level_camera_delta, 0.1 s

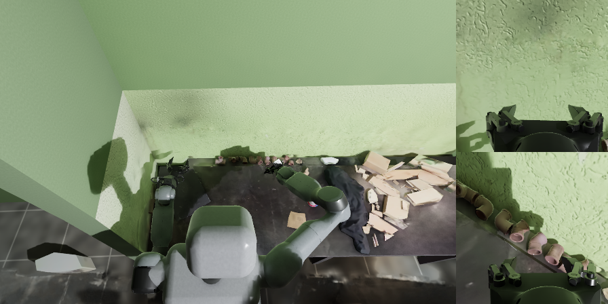R 293 1379 763, -8 76 64, 83 -31 47, 77. L -279 1259 735, 11 28 95, 99 1 -12, 89. Camera 1479, 0 85 53, 100 -1 0

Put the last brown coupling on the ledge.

R485496475503521519509
